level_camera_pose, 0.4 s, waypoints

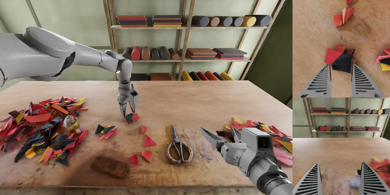R 301 406 329, 4 36 93, 100 -3 -3, 119. L -117 543 572, 0 100 0, -74 0 -68, 66. Base. Camera 568, 0 58 81, 100 0 0
R575602332504536593600497497119 L471636393500600500426500432066 B500500500

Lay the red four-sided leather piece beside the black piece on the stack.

L470633393499600500426500432066
